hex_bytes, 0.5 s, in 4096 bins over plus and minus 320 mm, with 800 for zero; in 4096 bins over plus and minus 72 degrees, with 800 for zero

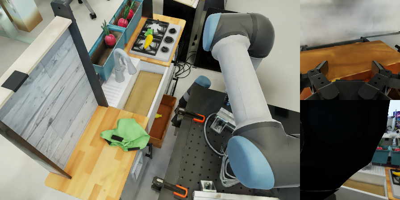R 142 1106 618, -43 88 -18, -29 -33 -90, 85. Camera 1227, 0 83 55, 100 0 0

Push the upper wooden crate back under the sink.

7CA7F98688067E680000A
